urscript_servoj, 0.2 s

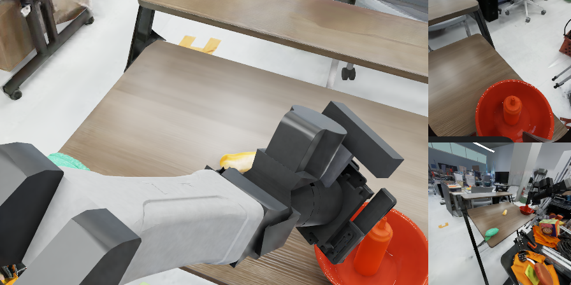R joints -14 115 71 8 13 10, 495 -156 128, 71 -40 -58, -50 -86 -1, 61. Camera 98 -190 698, 58 31 -75, 47 -88 0
servoj([-0.2489, 2.0091, 1.2393, 0.1319, 0.2185, 0.1714])
rq_move(43)

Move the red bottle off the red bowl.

servoj([-0.3092, 1.9663, 1.1640, 0.2310, 0.0926, 0.0677])
rq_move(40)
